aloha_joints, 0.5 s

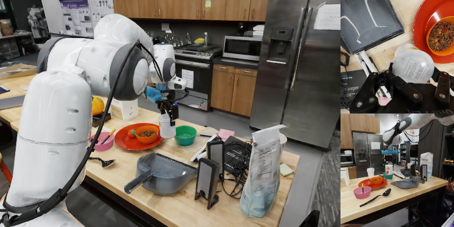R joints -10 21 21 -97 -9 119 45, 654 97 145, 1 -1 -100, 52 85 0, 79. Camera -122 -336 623, 79 43 -44, 46 -89 -3
[-0.175, 0.374, 0.370, -1.687, -0.152, 2.076, 0.791, 0.90]

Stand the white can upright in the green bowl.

[-0.192, 0.700, 0.404, -1.187, -0.258, 1.865, 0.173, 0.44]
